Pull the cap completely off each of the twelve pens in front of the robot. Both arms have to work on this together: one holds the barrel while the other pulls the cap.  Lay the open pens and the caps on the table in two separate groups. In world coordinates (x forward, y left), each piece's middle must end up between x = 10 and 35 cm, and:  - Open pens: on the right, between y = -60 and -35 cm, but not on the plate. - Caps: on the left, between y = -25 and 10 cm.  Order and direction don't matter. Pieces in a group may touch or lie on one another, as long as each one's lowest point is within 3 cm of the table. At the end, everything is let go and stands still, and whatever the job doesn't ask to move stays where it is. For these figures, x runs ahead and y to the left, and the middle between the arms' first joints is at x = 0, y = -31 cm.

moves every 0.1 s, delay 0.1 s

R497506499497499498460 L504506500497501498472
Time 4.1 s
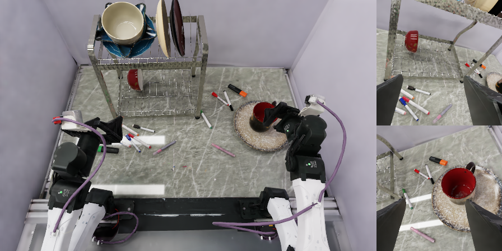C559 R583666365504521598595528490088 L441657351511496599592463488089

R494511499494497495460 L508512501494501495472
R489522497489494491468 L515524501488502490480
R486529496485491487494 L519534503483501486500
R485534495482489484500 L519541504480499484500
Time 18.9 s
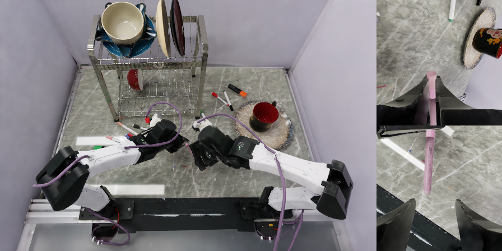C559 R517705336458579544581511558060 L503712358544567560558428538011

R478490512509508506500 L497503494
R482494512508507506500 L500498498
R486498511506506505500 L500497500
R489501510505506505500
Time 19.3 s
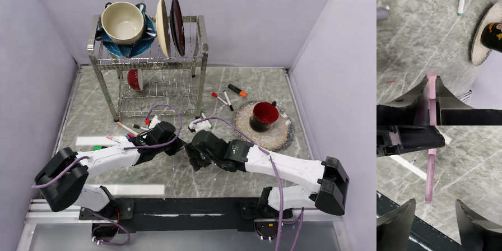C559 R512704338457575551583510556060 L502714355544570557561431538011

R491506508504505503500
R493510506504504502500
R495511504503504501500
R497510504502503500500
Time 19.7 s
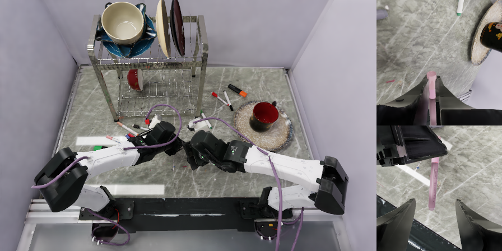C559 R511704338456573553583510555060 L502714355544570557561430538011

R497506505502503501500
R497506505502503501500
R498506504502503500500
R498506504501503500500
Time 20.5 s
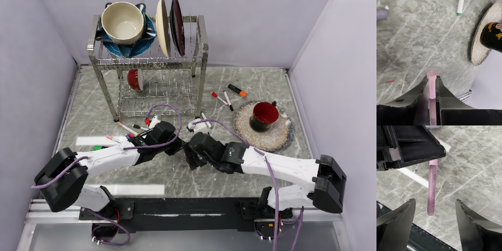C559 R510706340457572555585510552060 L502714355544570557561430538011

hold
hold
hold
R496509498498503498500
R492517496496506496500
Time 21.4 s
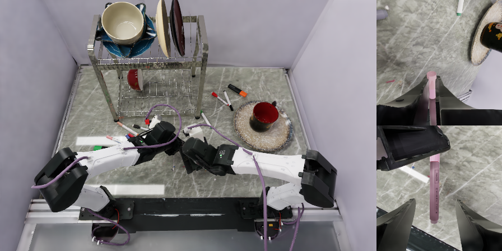C559 R508713338463576554587508548049 L502714355544570557561430538011

R499500501501501502460
R500500501501501501478
R500498501501501500484
R500496501500500500491
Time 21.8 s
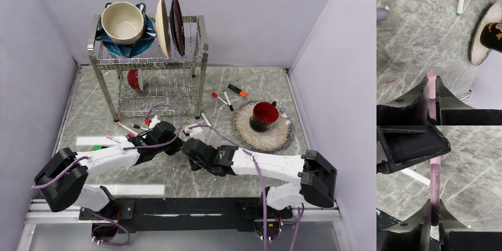C559 R508714338462575555587509548010 L502714356544570557561430538011

R500496501500500500491
R500496501500500500491
R504497496498499498491 L497496506502497500490
R507497492497498496491 L494492511503494501491
R514498483493496492491 L486484521506489503491
R522499475489495488491 L478476531509485504491
R529501467485493484491 L470468541513480506491
R537504459482492481491 L463464550516475508491
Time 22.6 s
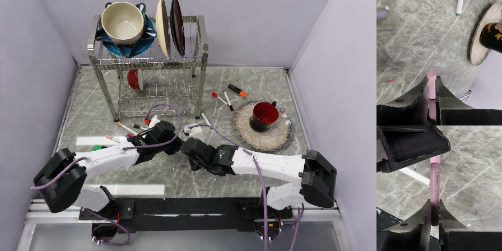C559 R508711338463576554587508548010 L501712357542570559561431539011

R542509450483492482491 L460470559515477507491
R538506453487495488491 L469478552510487503491
R529501475495503495491 L475496526500496508491
R527504496500511497491 L481508504493502514491
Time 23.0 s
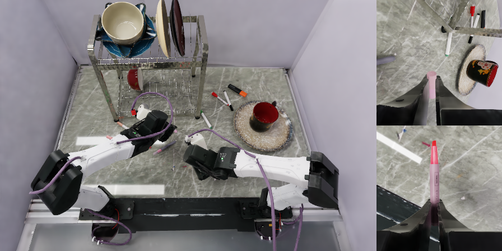C559 R517714325471586541584502554010 L487706374522564574555429545011

R522508520503517497491 L490516479486507519490
R518510534506520497491 L491521464482508522490
R514509545508521499491 L489527454479507524490
R511510548510521500491 L486530450478507525490
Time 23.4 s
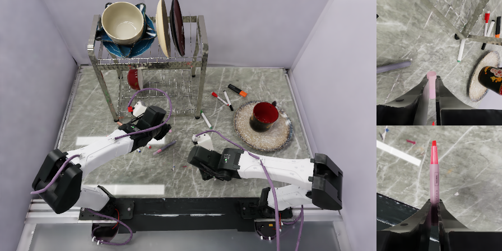C559 R522717331480585548592499539010 L485709368515574565566443550011

R508510548511520501491 L482530449477506526490
R506508548512519503491 L480528450478505525490
R506507549513518503491 L480525450478505525490
R506507550513518504491 L479524450478504524490
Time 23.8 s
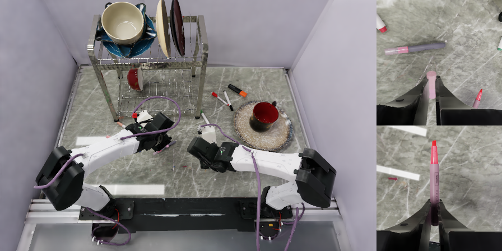C559 R523721345489580559598497522010 L481717354502587549579469553011

R505509550513517504491 L479525452478504522490
R505511549512516504491 L479526453479503521490
R504518538509511503491 L482531462485502516490
R503523529507506503491 L487534469490501511491
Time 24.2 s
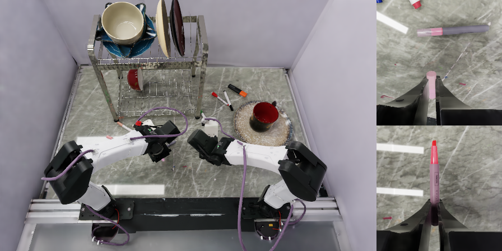C559 R524726356496574567600498508010 L478724344489593535584490553011

R502521518505503502491 L489532479494500507491
R501516511504501501491 L492527487496499505491
R499507508503501501514 L498518496497499503514
R500503505503501501514 L500513499498500502514
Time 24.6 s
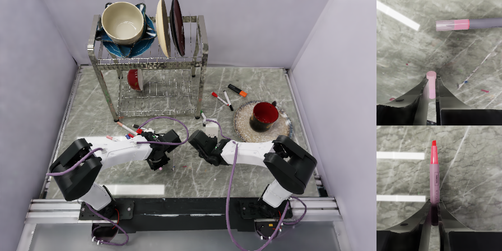C559 R524734360496572569600501504010 L476732339484594530585497553011

R502501504502501500513 L498510497498500502513
R504501502 L496507495497500503500
R505494502 L495501492497501504500
R505487502 L494494492496501504500
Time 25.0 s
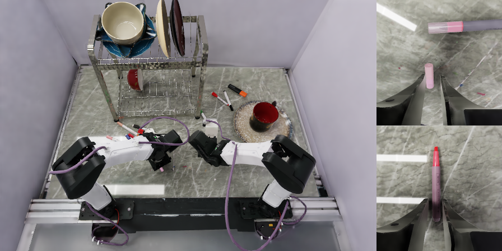C559 R524734361495571570600502504023 L477733340486594531585495553024

R506475505500498498500 L494483492496501504500
R507463509500495499500 L494472493497500504500
R506460522501490502523 L496467494497501503500
R507465533501485504523 L496468494498501502500
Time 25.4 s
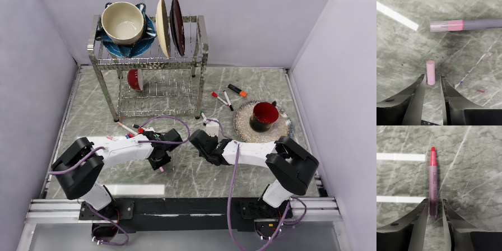C559 R525728363494571571600502506030 L477728341485594531585496553024

R508479539501481503516 L493480492497500504500
R503486541502477503500 L492489490496501505500
R497487543504474505500 L493494491496501504500
R495490544505473506500 L494495493497500503500
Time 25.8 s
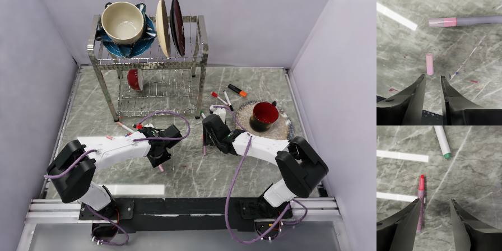C559 R531725374484571569598504518045 L476724340485594530585497553024

R494495545507473507500 L496495494497500503500
R491494543508475507500 L496495494497501503500
R487490535509478507500 L497495495498500502500
R484492528508483506500 L497497496
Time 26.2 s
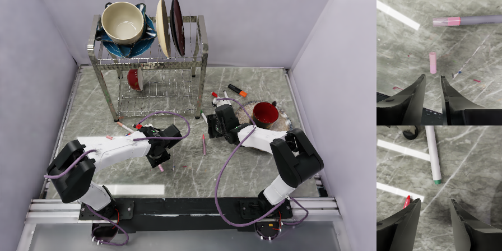C559 R534729383472570565594507532045 L476723339484594529585498553024

R484494523508488505500 L498499497
R487497521506492504500
R491498519505494504500
R493495519505496504500 L502499501
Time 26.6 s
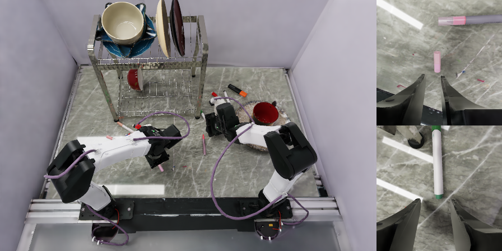C559 R532733386465569564591508541045 L475723338482594528585501553024

R493493518506496504500 L502499501
R493494515505497503500 L502500501
R494497512504497503500 L502500500
R495500510503497502500
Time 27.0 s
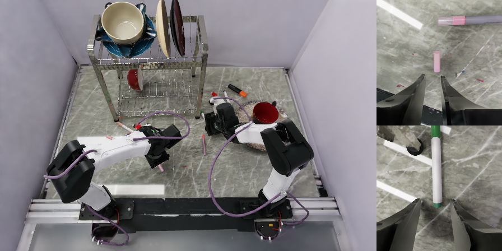C559 R531734389463566566590509542045 L475723339482594528584500554024

R496501508502497502500
R497501505501497501500
R498502503499497501500
R499502501499497500500
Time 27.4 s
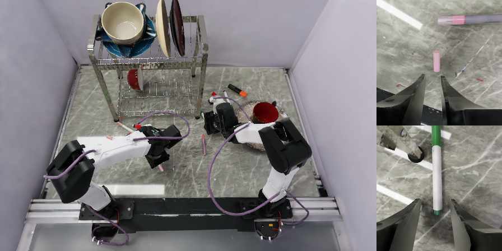C559 R530734391462563568590509542045 L475723338482594528584500554024

R499502501499497500500
R499502501499497500500
R499502501498497500500
R499502501498497500500
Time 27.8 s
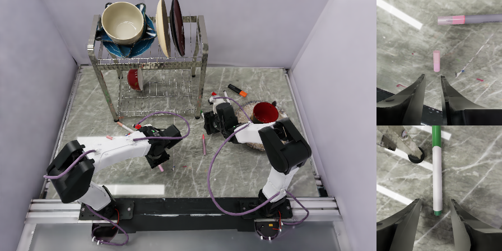C559 R530734391462563568590509543045 L475723338482594528585500553024

hold
R500502499
R501502498
R501502498
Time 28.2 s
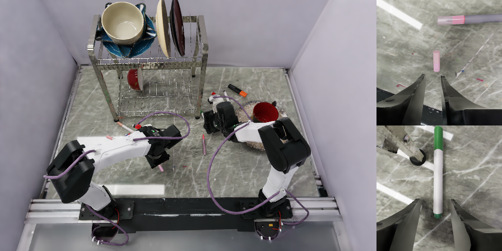C559 R529734392460563567589509545045 L475723338482594528585500553024

R501502497
R501502498
R501502498
R501503498499501500460 L502500503502500499538
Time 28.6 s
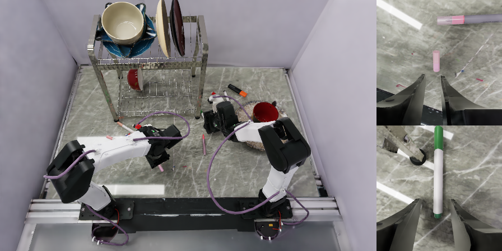C559 R529734392460563566589509545045 L475723339482594528585500553024

R501505498499501500460 L504499506503500497538
R501506498500501500468 L509497514508500493526
R500506498500500500489 L513496520513499489500
R500506498500501500489 L516496526516499486500
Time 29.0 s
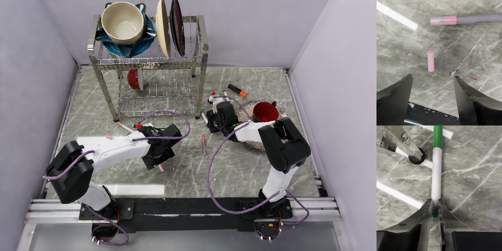C559 R529734391460564566589509545012 L478722341488594533584492553061

R500505498500501500489 L517496529518499485500
R500495499 L519495534519499485500
R500484499 L519494536521498484500
R500473496500504499490 L519493539521498484500
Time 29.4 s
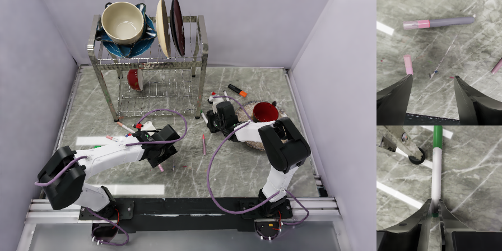C559 R529734392460564566589509545012 L483721346501590544581473552061

R501462492501507497490 L519491540522498484500
R502457483503510497490 L520489541523498483500
R501453479507512497490 L521488542523499482500
R501457475509513497490 L521486541523499482500
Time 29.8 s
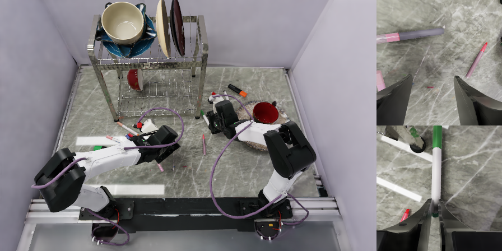C559 R530728386467569564591506541012 L489721354516579560573450546061

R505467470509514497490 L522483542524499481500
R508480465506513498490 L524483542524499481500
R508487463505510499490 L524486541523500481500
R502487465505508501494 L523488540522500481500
